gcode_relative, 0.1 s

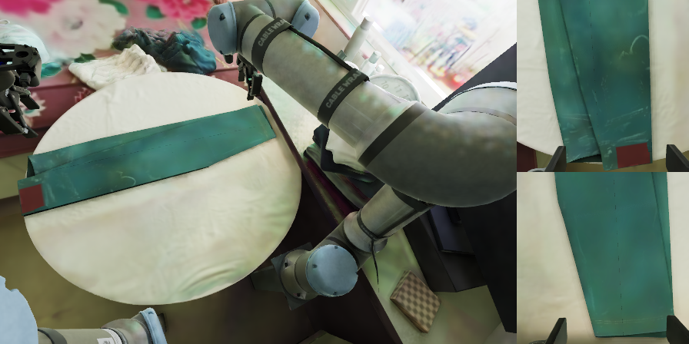R 590 -280 261, -2 -1 -100, 100 -3 -2, 87. L 573 272 259, -2 -1 -100, -100 3 2, 87. Camera 87 -12 749, 37 -34 -86, -37 -91 20

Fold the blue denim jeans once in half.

T1 G91 G1 X0.0 Y0.0 Z0.0 A0.0 B0.0 C0.0 S87.2
T2 G91 G1 X-0.2 Y-0.2 Z-0.3 A0.0 B0.0 C0.0 S87.6
